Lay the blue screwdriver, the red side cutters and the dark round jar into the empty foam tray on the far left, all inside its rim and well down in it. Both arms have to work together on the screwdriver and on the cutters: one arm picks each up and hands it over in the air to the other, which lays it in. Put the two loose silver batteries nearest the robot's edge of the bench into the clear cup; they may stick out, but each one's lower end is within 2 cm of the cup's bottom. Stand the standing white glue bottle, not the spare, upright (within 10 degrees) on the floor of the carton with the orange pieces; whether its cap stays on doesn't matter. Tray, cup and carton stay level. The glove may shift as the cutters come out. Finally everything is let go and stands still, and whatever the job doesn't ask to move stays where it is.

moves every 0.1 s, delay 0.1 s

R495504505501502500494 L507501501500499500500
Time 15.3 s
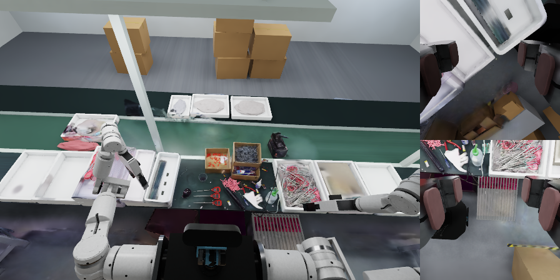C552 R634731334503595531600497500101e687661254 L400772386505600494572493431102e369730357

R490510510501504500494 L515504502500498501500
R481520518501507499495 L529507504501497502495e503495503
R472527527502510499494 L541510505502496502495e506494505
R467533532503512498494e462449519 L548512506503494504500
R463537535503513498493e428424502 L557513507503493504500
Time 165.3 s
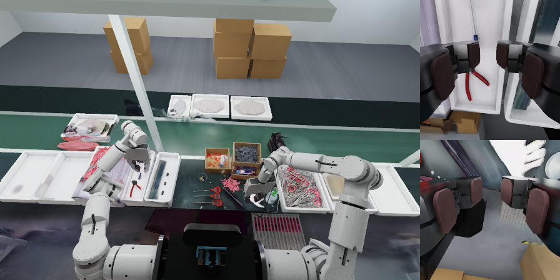C552 R574809372500600500599500511037e627645336 L392794417491600500600509498034e363724357

L536475483500500493500
L525483487501501495500
L515490491500500497500
L507496496
L502499500e505505501
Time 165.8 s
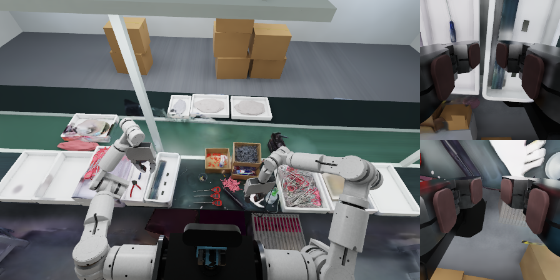C552 R574809372500600500599500511037e627645336 L405784410500600500600500498034e368725359

Le504505500
hold
hold
hold
hold
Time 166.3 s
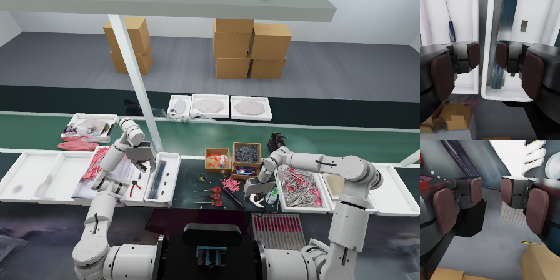C552 R574809372500600500599500511037e627645336 L405783411500600500600500498034e370725359

hold
hold
hold
hold
hold
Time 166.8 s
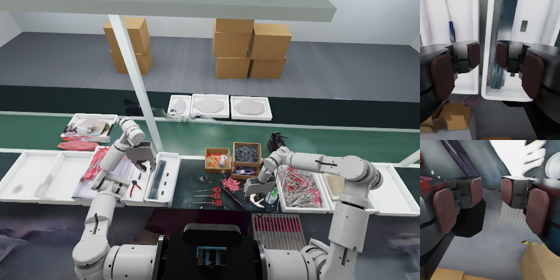C552 R574809372500600500599500511037e627645336 L405783411500600500600500498034e370725359

hold
hold
hold
hold
hold
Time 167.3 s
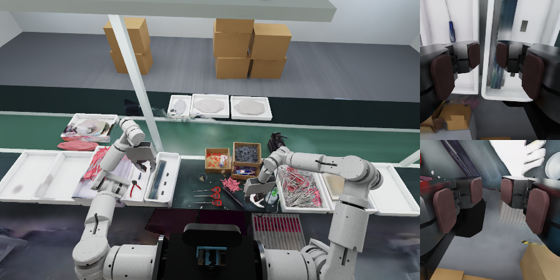C552 R574809372500600500599500511037e627645336 L405783411500600500600500498034e370725359

done
